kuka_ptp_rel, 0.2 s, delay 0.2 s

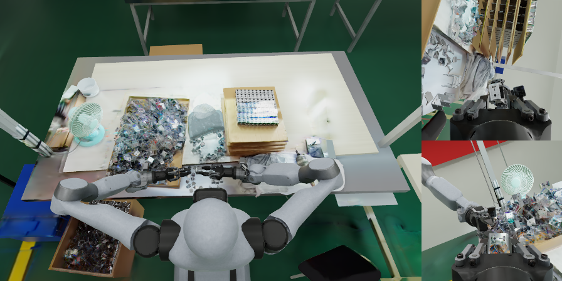R joints -153 -40 77 106 93 29 -33, 380 48 156, 14 99 -9, 93 -16 -34, 34. L joints 139 24 -58 -100 -143 34 53, 376 107 159, 17 -98 -6, 19 -3 98, 31. Camera -135 -1 1319, 52 -1 -86, -3 -100 -1

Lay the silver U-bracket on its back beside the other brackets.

R: PTP_REL {A1 2.95, A2 1.73, A3 -1.39, A4 2.36, A5 -0.25, A6 -4.17, A7 2.00}
R: GRIP(0.0)
L: PTP_REL {A1 -0.50, A2 1.63, A3 -0.90, A4 0.94, A5 3.15, A6 -2.02, A7 -0.46}
L: GRIP(32.4)
